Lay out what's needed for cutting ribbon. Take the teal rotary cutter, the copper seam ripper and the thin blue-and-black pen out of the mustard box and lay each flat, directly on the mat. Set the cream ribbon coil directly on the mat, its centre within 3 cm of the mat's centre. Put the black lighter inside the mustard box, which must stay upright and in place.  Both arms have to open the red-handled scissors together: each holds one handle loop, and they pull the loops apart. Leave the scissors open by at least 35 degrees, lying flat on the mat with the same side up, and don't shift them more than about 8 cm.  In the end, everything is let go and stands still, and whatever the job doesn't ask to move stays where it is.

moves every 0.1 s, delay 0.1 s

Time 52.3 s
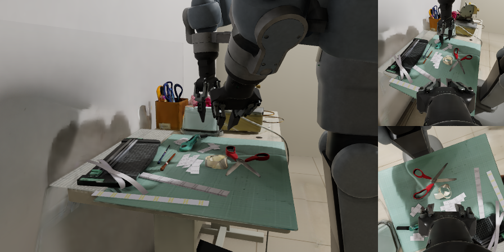C515 R517551464506600496443500418064e561452539 L520541400491572569599500513018e610498316

hold
hold
hold
hold
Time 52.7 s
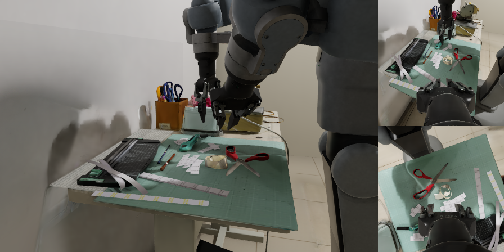C515 R517552464506600496443500418064e561452539 L520541400491572569599500513018e610498316

hold
hold
hold
hold
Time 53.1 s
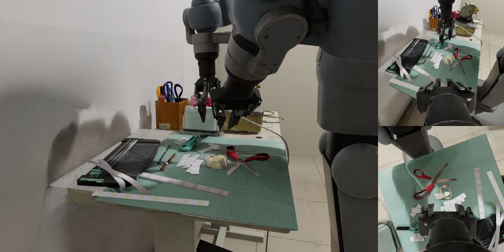C515 R517552464506600496443500418064e561452539 L520541400491572569599500513018e610498316

done
